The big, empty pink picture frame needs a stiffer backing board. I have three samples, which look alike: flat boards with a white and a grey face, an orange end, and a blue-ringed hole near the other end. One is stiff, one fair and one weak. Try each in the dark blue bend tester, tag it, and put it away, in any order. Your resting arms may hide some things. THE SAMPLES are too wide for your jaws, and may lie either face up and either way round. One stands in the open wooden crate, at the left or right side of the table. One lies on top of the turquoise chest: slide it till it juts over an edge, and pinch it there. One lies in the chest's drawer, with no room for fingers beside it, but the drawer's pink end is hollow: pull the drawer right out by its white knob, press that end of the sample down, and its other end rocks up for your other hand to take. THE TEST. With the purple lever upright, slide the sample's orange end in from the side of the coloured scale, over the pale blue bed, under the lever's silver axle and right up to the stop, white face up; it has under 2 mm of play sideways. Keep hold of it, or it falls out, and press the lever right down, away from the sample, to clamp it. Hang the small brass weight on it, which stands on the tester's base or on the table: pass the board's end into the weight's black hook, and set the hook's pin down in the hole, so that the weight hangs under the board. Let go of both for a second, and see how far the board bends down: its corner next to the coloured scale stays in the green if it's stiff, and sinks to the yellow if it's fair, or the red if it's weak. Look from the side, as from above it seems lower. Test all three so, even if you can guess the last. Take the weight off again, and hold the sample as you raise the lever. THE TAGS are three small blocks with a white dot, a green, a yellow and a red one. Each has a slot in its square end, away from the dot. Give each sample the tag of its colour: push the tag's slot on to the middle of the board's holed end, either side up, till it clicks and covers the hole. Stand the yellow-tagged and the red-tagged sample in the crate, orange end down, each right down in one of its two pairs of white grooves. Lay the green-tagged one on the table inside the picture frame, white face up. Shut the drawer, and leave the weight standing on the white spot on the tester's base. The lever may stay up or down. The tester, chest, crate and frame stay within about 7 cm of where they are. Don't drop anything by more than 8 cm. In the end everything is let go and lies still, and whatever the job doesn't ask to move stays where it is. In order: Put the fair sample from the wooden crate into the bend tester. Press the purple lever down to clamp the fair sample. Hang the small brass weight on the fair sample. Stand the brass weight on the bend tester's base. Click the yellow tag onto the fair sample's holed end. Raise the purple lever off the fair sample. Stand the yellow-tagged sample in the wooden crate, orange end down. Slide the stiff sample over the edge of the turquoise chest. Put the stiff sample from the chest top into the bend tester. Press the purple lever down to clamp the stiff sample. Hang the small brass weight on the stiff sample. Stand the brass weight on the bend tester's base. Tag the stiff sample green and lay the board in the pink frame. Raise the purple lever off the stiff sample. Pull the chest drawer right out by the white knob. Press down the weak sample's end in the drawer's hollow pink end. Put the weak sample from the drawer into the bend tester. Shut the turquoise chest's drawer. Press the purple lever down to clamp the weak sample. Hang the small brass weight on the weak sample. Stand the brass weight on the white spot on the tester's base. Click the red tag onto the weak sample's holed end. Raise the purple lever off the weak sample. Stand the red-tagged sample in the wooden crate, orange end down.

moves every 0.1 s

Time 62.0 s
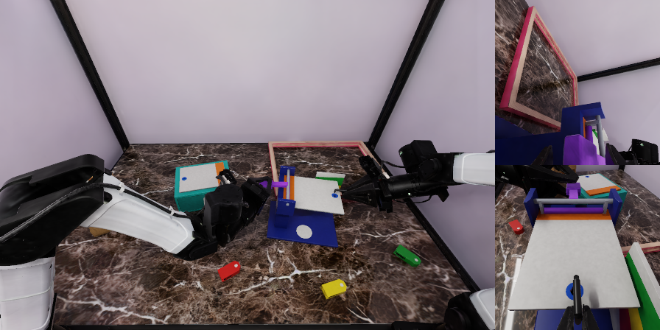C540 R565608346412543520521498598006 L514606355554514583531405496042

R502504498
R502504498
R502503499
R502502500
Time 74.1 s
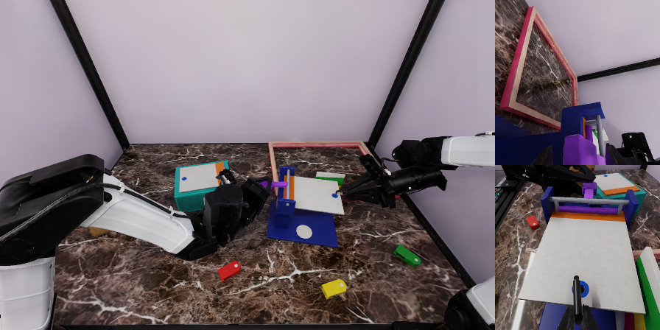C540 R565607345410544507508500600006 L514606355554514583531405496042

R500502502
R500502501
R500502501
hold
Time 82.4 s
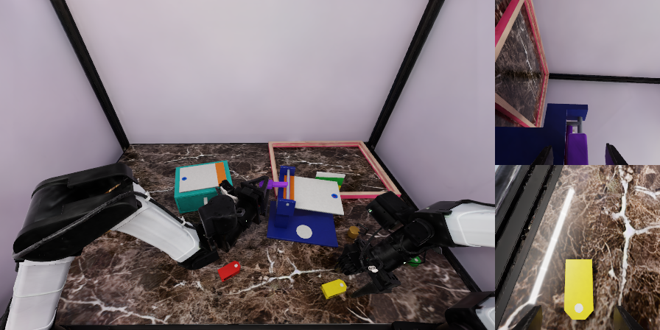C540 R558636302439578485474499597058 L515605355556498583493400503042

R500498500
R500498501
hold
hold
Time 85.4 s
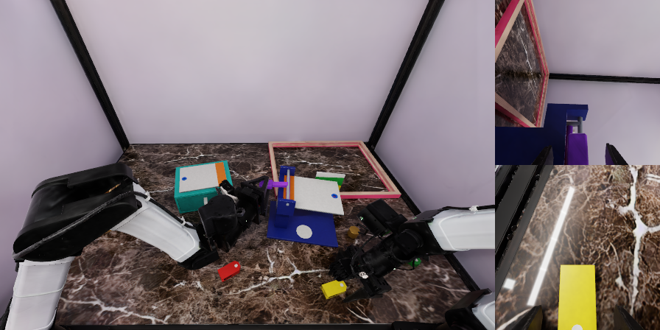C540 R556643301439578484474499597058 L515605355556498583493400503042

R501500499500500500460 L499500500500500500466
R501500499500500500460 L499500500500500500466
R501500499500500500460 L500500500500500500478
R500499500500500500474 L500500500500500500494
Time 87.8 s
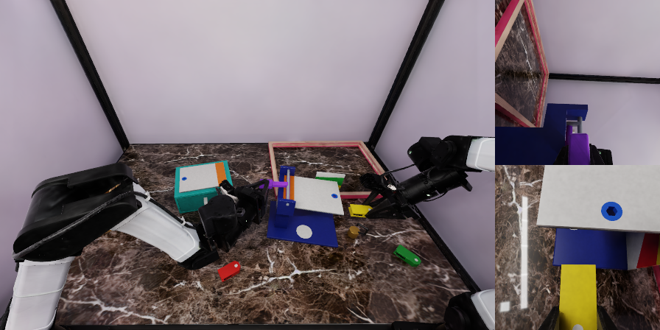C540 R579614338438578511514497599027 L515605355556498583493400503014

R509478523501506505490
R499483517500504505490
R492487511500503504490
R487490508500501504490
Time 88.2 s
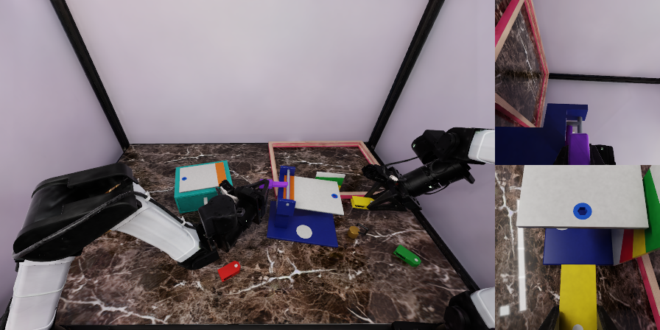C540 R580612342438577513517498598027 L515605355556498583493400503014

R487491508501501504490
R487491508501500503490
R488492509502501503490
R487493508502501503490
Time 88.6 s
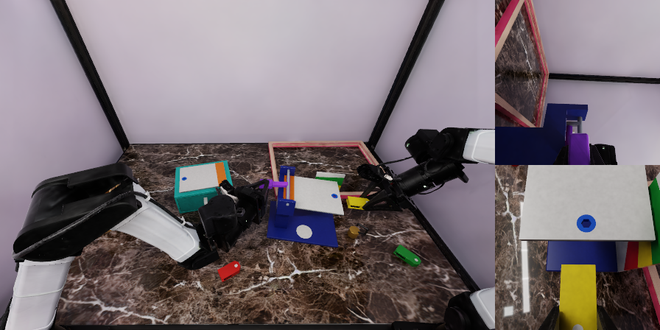C540 R577612341437577511517500599027 L515605355556498583493400503014

R487494508502501503490
R491494508502501503490
R494494506502501502490
R496495505
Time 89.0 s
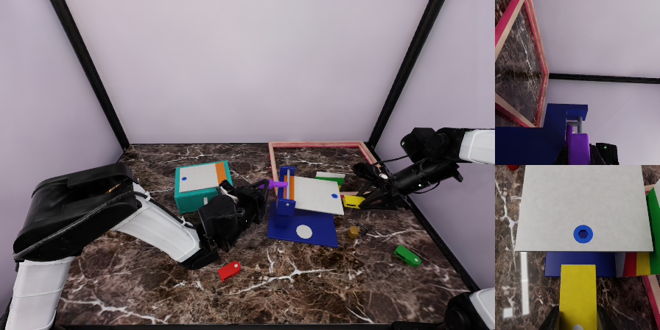C540 R575612342437577512518500598027 L515605355556498583493400503014

R497495505
R497495504
R497495504
R497495504
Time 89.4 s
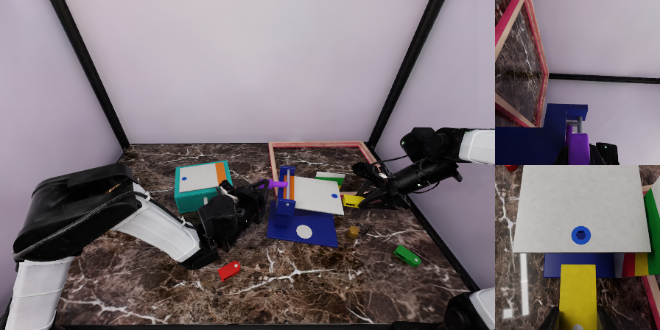C540 R575612343437577512518500598027 L515605355556498583493400503014

R497495503
R498495502
R498495502
R499496502
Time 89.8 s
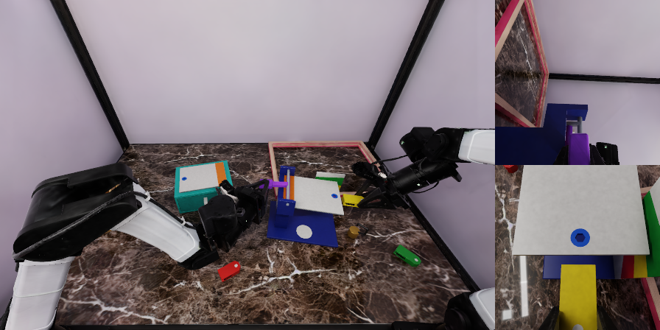C540 R575612343437576512518500598027 L515605355556498583493400503014

R499496502
R500496502
R500497502
R500497502
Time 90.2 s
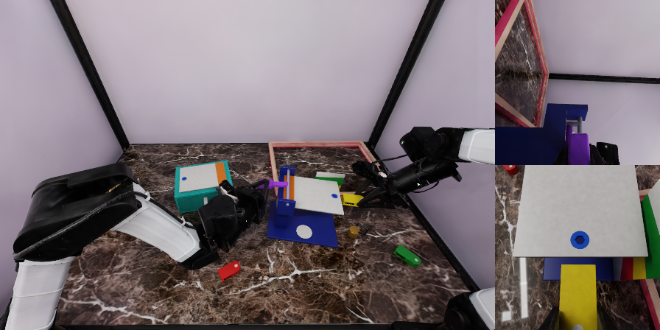C540 R574611343436576512518499598027 L515605355556498583493400503014

R500498501
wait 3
R498500501
R495500501500499500490
R495501501
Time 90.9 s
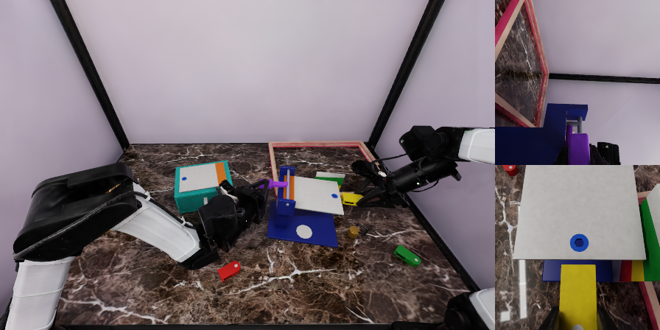C540 R574611343436576513518499598027 L515605355556498583493400503014

R497501501
R500502501
R501502501
R501502501
R500502501
R501502501
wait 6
R500502500
hold
hold
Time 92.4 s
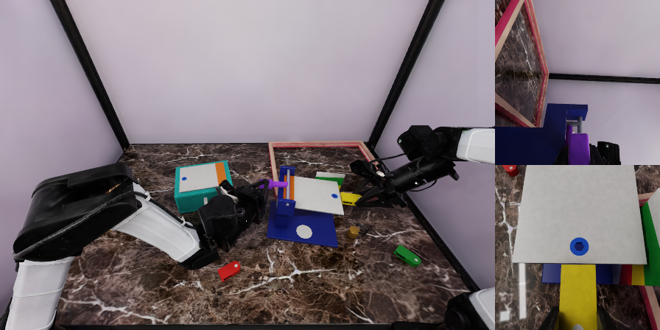C540 R573611344436576512517499599027 L515605355556498583493400503014

hold
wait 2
R499500499 L502500498500501500490
R498500499 L503499496500502500490
R496500498 L504499496
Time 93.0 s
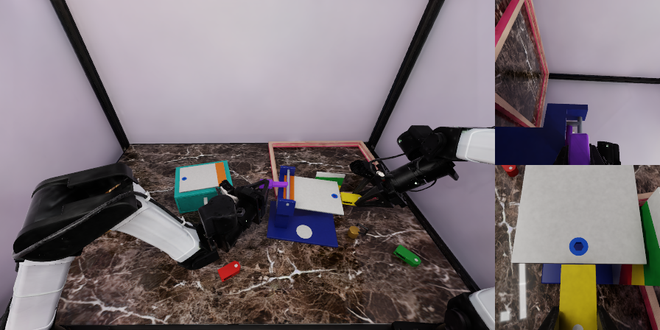C540 R573611344436576512518499598027 L515605355556498583493400503014

R495500498 L504499496500503500490
R494500497 L504499496
R494501497 L505499496500503500490
R494501498500499502490 L505499496
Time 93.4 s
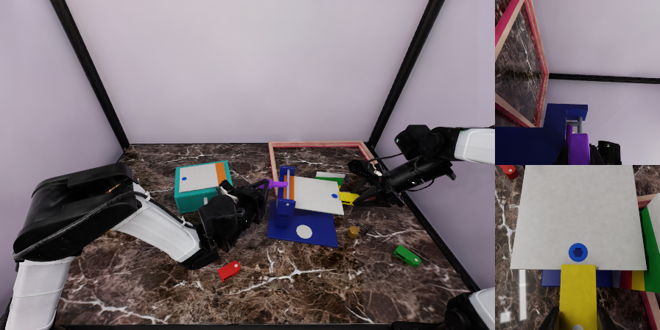C540 R572611344436575512518499598027 L515605355556498583493400503014

R492501499500499504490 L505499496
R492501500500499505490 L504499496
R491502501500498506490 L505499496
R491502501501498506490 L505499496
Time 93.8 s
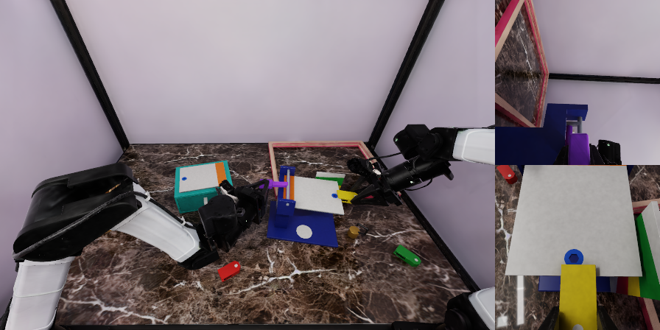C540 R571611345434574513518498598027 L515605355556498583493400503014

R491502501501498506490 L505499496
R492500501502498506490 L505499496
R492499500502498506490 L505499496
R493500499501498505490 L505499496
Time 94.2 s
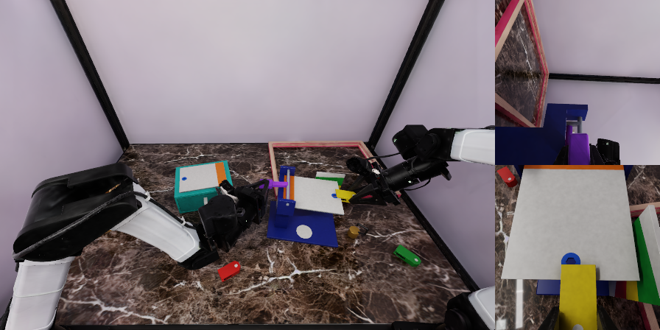C540 R570610346432572513517498598027 L515605355556498583493400503014

R494501498501498504490 L505499496
R495502497501498504490 L504499496
R495502497500499503490 L504499496
R496501497500499503490 L505499496
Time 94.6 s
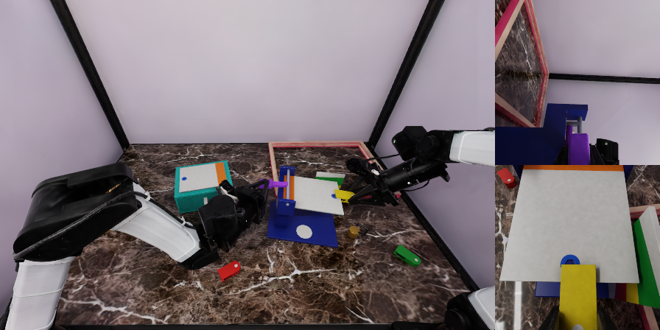C540 R570611346431571514517497599027 L515605355556498583493400503014

R496499497 L504500496
R497498497 L504499496
R497498497 L505499496
R497498497 L504499496
R497498497 L504499496
R497498497 L504499496
R499494496499500496490 L502500498500502500490
R501491495499501491490 L500500500500500500490
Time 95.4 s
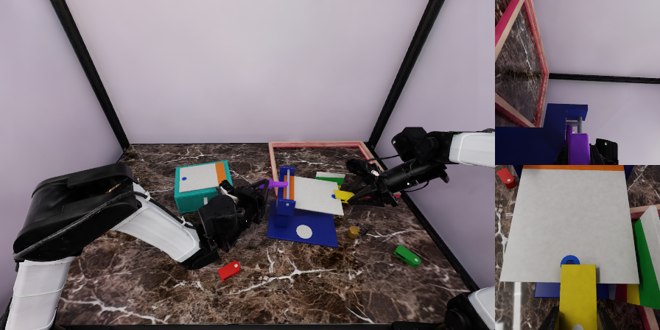C540 R569612346431571514517497599027 L515605355556498583493400503014

R502491495499501491490
R500492497500501491490 L499500500
R500493500500502493490 L499500501
R499495500501501494490 L498500501
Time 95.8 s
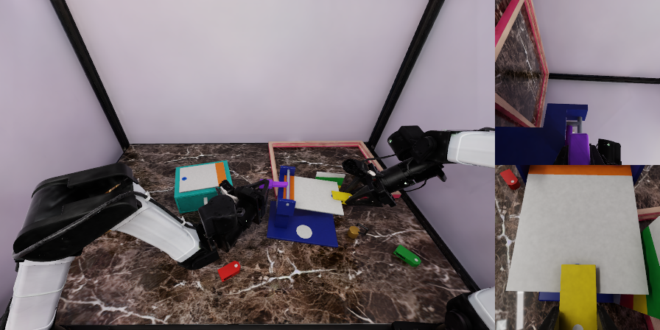C540 R567611345432572512516499599027 L515605355556498583493400503014

R499496501500502494490
R500497502500503495490
R499498501500502495490
R499497502500502495490
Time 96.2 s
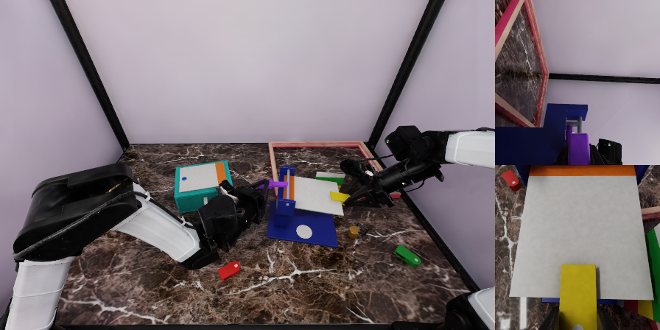C540 R566611345432573511517500599027 L515605355556498583493400503014

R499497502501501495490
R499496502502500495490
R500496502502500496490
R500496502502500496490
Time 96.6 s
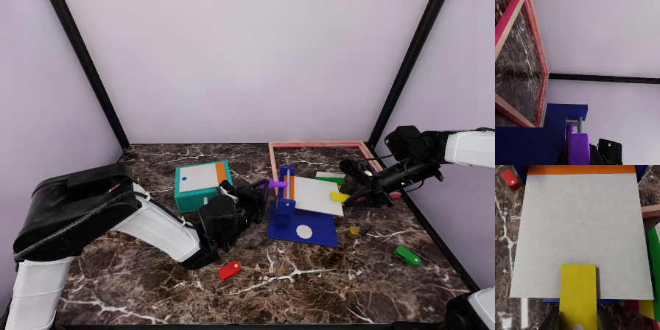C540 R566612345433573511517501598027 L515605355556498583493400503014

R500496502502500496490
R499496502502500496490
R499496502502500496490
R500496502502500496490 L500500499500500500521
R500496502502500496490 L500500499500500500521
R500496502502500496490 L500500499500500500518
R500496502502500496490
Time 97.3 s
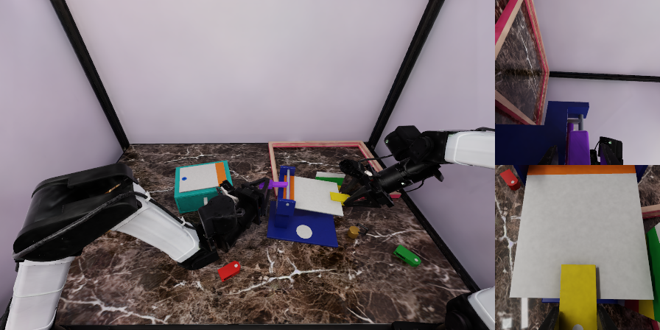C540 R566612345433573511517501598027 L515605355557498582493400503033

R499496502502500496490 L498499501
R499496502502500496490 L498499501
R500496502502500496490 L498496502502498507500
R500496502502500496490 L499492503503498514500
R500495502502500496490 L499489504505498521500
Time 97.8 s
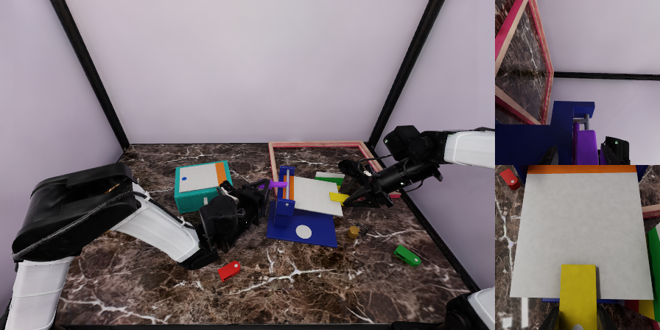C540 R566612344433574511517501598027 L515607355557502582500400503033

R501495502502500497490 L500481503506498524500
R501496502502500497490 L501479503508498526500
R502496502502500497490 L501482503508498528500
R502495501501500497490 L502485502508498529500
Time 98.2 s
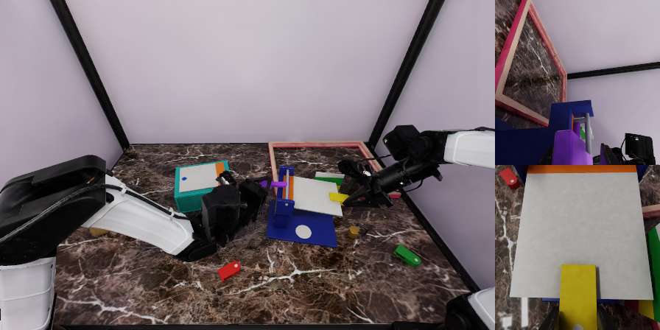C540 R566612344434574511517501598027 L515604355556512582522402499033

R502495499499500496490 L501487501508498530500
R502493499499500495490 L502479500508498530500
R503492500499500495490 L502472499508498530500
R503492500499500495490 L503466499509498529500
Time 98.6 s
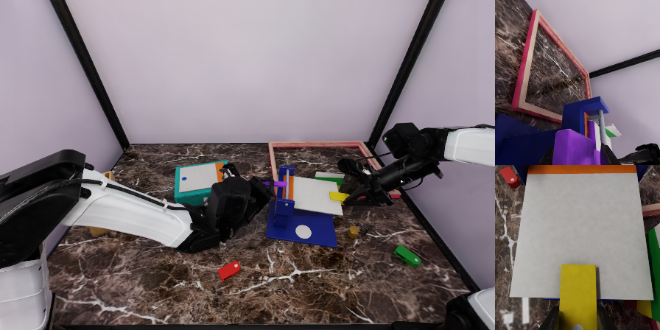C540 R566611344435575510517501599027 L515604355551524582549413495033

R503491501499500495490 L504462499509499528500
R503493501499500496490 L506466499509499528500
R502495500499501497490 L504476500508498531500
R503498500 L501486501507497534492
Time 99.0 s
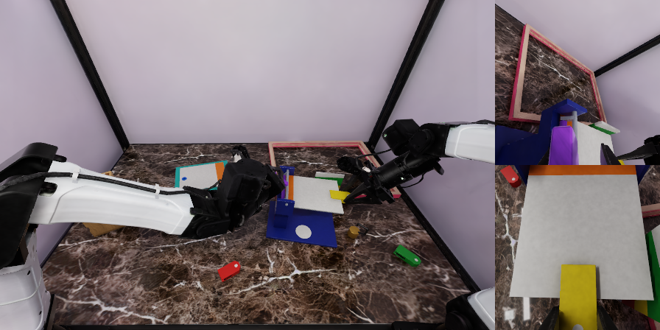C540 R566609344437577510517501599027 L519594354547529583566426488032

R503498501 L501489501507497535492
R503498501 L503489501509497534494
R503498501 L505492501510498533500
R503498501 L506498501513499533500
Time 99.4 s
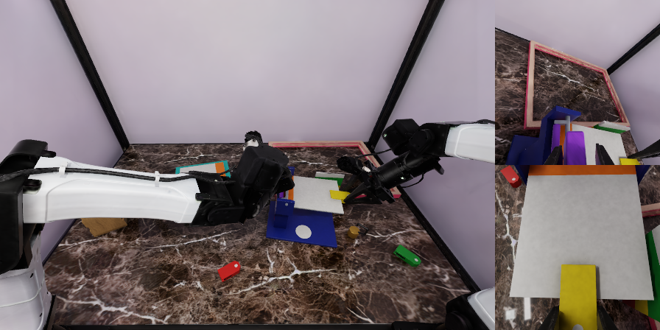C540 R566609344437577510517501599027 L522589353540534585583446483026

R503498501 L507499500514501533500
R503499501 L509498500516502531500
R503500501 L510495500515503529500
R503501501 L508495501513502522500
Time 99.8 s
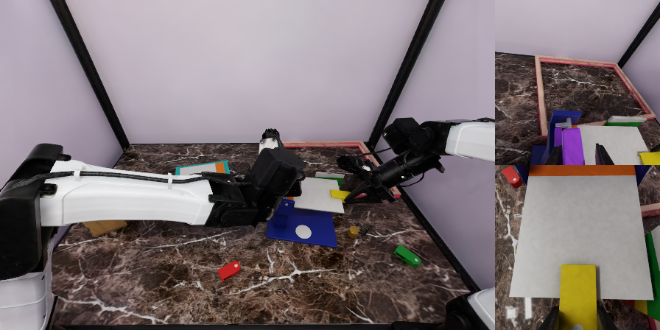C540 R566608344437577509517502599027 L525588352535532588592471474026

R502501501 L508495502512502521500
R502501501 L508496503512502520500
R502501501 L508496504511502518500
R502501501 L508497504510501518500
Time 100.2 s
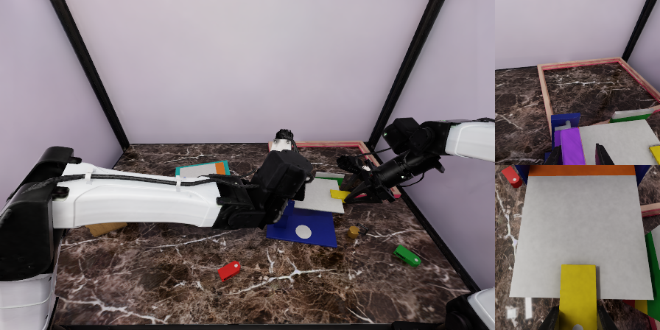C540 R566608344437577509517502599027 L527588352534531589594489468026

R502501501 L508498504509501519500
R502501501 L510498504508500519500
R502501501 L507499503506500516500
R502501501 L503499502505499512500
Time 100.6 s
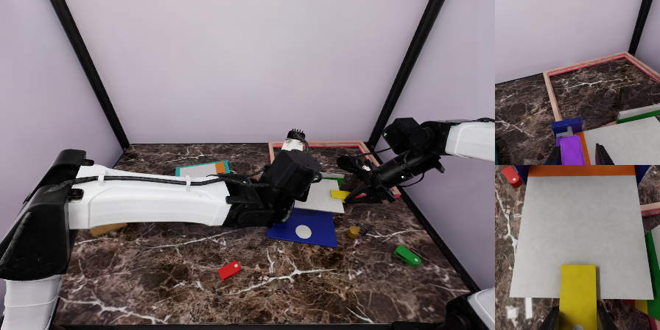C540 R566608344437577509517502598027 L529588353530530590594505467026

R502501501 L503499500503500507500
L503498499503500504500
L503498499502499503500
L503498499502499503500
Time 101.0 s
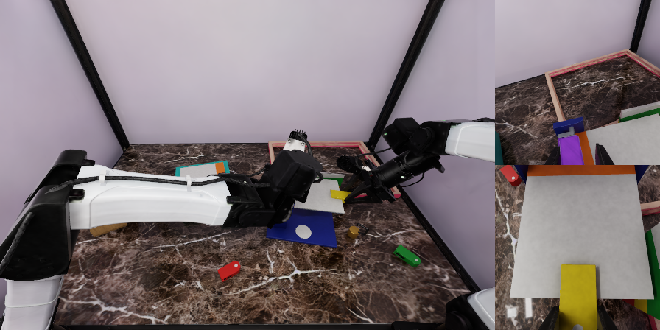C540 R566609344438578509517502598027 L529588353530530591594509467026

L503498500
L503498499
L503498499
L503498499
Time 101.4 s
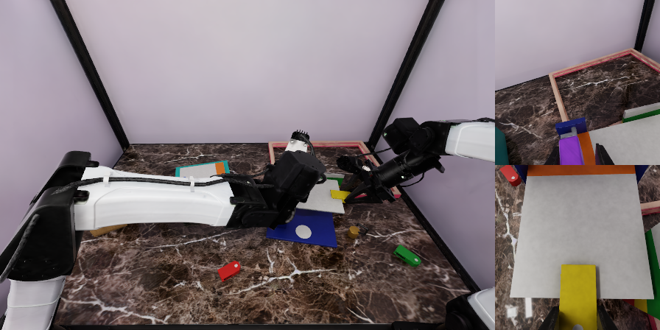C540 R566609344438578509517502598027 L529588354527529592594512468026

L503498499
L503498499
L503498499
L503498499
L502498499
L502498499
L502498499
L502498499
L502498499
L502498499
L502498499
L502498499
L502498499
L502498499
L502498500
L502498500
R510499498500500501490 L499499499499502494519
R521497497500501502490 L496499499498502489519
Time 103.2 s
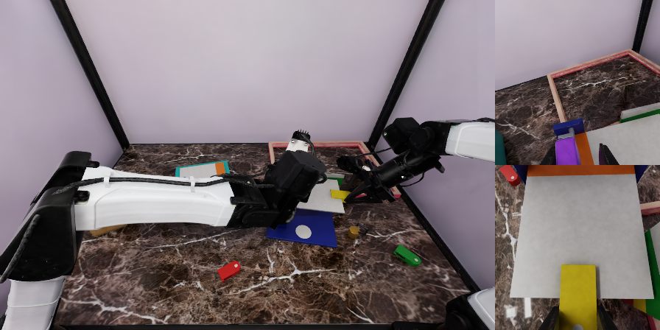C540 R567608345438578510518501598027 L530588353530529591594509467037

R525497495 L489496487498501491513
R523497492 L480496479498499496500
R514497490499498503490 L477491474
R509498490498498503490 L476487475499497500500
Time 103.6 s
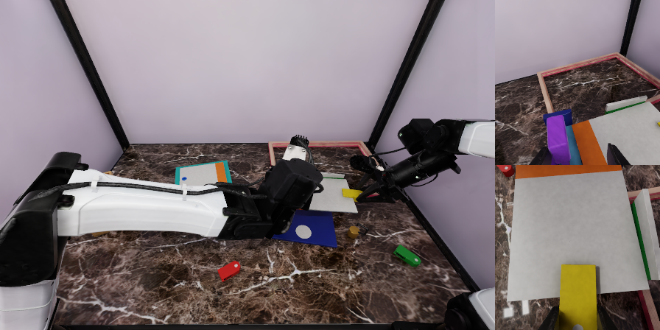C540 R574608345439578513520499598027 L530587347535528589593502463044

R507498491498498503490 L476489481500496500500
R504494489498498503490 L477495490499495502500
R501491488498498503490 L475502502499493504500
R500488487498498503490 L475505509500491505500
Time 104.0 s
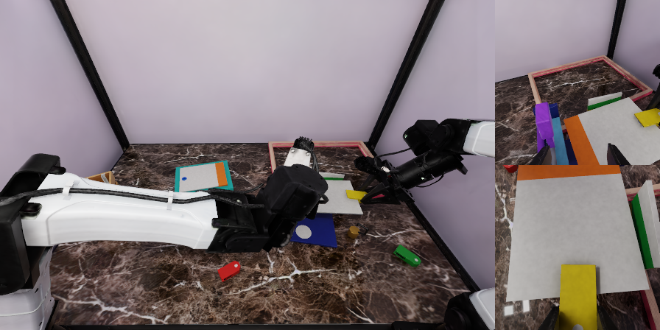C540 R576608343439578512519499598027 L532583339541526587591498458044

R500487488498499503490 L473506512500491505500
R500487489498499503490 L473506512500491506500
R500487490498499503490 L473506512500491506500
R500486491498499503490 L475504512500492505500
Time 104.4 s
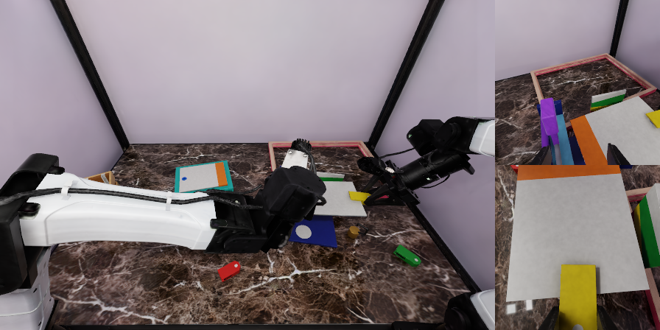C540 R576606340439578511518501598027 L530585340538528588592500460044

R500487494499500503490 L479501511500493504500
R500489496499500503490 L486500508500495503500
R499491498499500503490 L494501503500497502500
R499492498499500503490 L500503499
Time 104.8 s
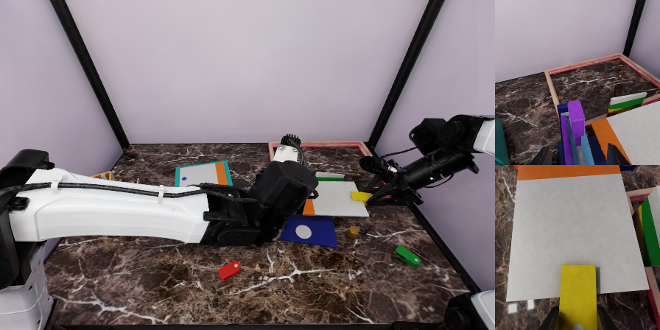C540 R577605339439578510518501598027 L525584343532528590594502466044

R499492499500500503490 L502503498
R499493499500500503490 L504502498
R498493500500500503490 L504501498
R498495499500499503490 L504501498
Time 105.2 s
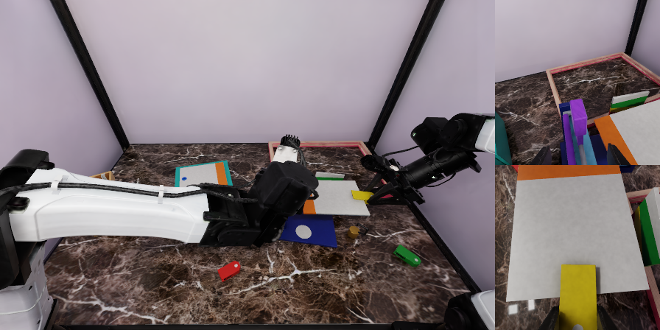C540 R577604339438578511518501598027 L524584343531528591594503467044

R498496499 L504501498
R498499499 L504501499
L504501499
L503501500
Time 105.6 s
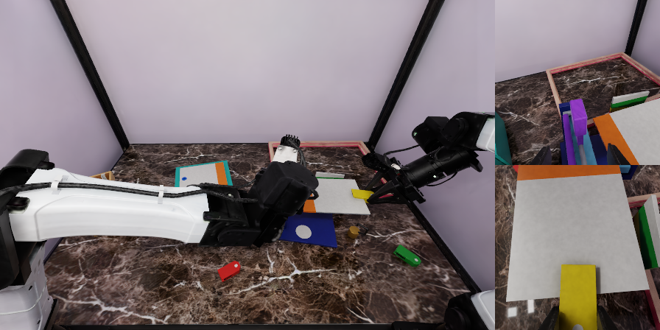C540 R576603339437577510518501598027 L524584343531528591594503467044

L503501500
L503501500
L503501500
L503501500
L502502500
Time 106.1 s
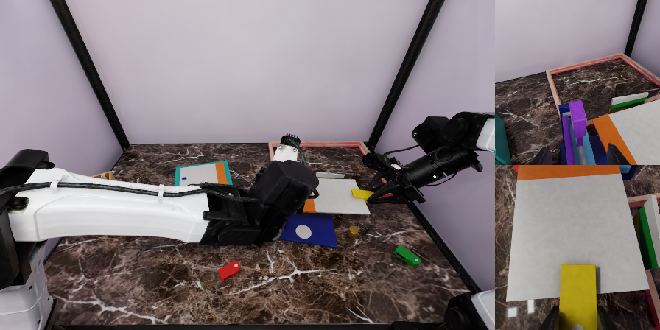C540 R576603339436577510518501598027 L524584343531528591594502467044

L502503500
L501503500
L501502500
hold
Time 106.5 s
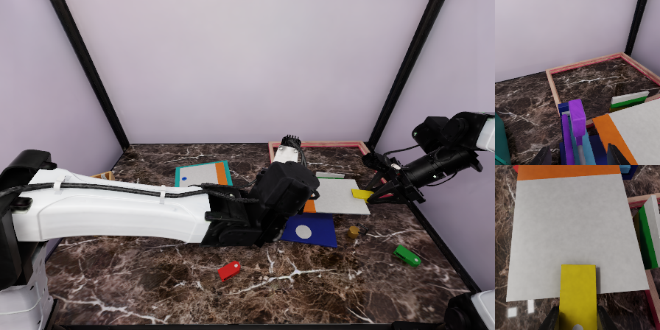C540 R576603339436577510518501598027 L525585343531528591594503467044

hold
hold
L493500498503501507515
L484500496506501515515
R497486502501502504490 L479501495507500519510
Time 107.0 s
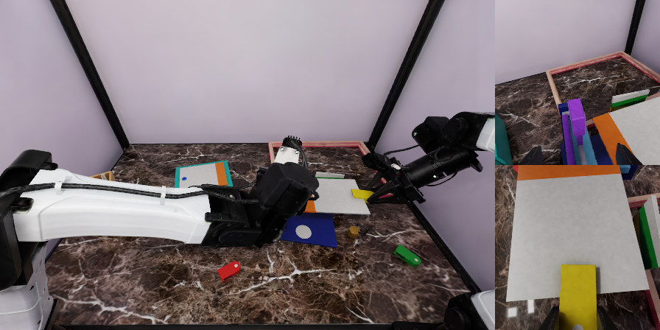C540 R576603339436577510518501598027 L524586343531529591593508465059

R493472504502504508490 L474499494508500521500
R488458506503506512490 L473490494509499519500
R489460504503506512490 L475484496508498514500
R486457501502505513490 L475481497509498513500
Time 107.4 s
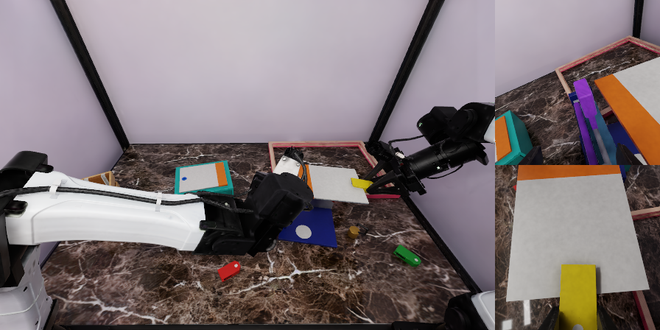C540 R574595341431571515521499598027 L520588341528529592590525464059

R483455498501504513490 L475483497509497514500
R481449499501504515490 L472486496509498516500
R483456498501504513490 L476486496508498513500
R481455496500503512490 L475485496508498513500
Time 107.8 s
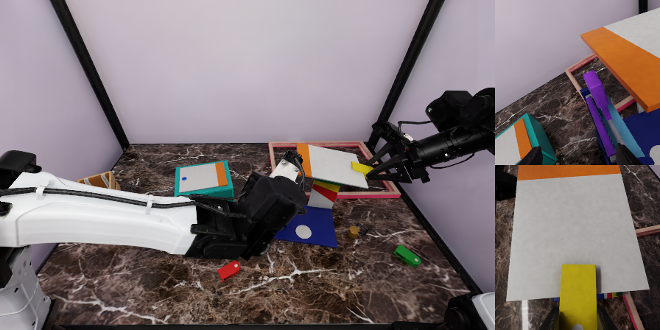C540 R570584342425563519525499597027 L516588340525527593586538466059

R479455495499503512490 L475484496508497513500
R477450496498503512490 L473485496509497515500
R481459496499502510490 L476486496508497513500
R475465500497502506490 L474487496508497514500
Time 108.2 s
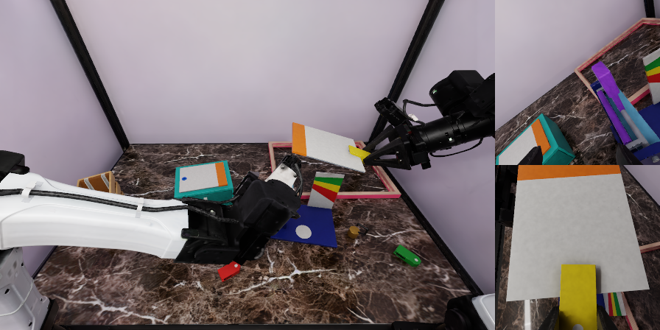C540 R565573342421557520526502597027 L513587339522525594580550468059

R468472505495503502490 L473486496509497515500
R463474509494503500490 L471487495509498516500
R462488518494505495490 L471486495509498517500
R465504525494508490490 L471485495509497517500
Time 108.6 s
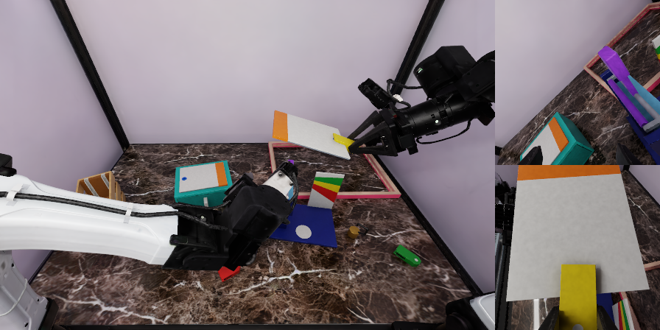C540 R553565342420557515523507597027 L508587338520522596572563471059

R464515528495510486490 L471486496510497517500
R475512525498510488490 L476488497508497514500
R476511526501511488490 L476489496508497514500
R475511527503512488490 L476488496508497514500
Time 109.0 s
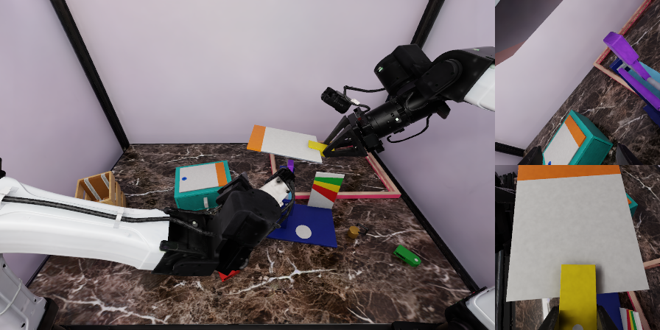C540 R543571345427568512527512596027 L504586337517518597563574475059

R468513529504512487490 L472488495508497516500
R473511526505510490490 L475488496507497513500
R472510525505512491490 L476487496507497513500
R470506525507513493490 L475488496508497513500
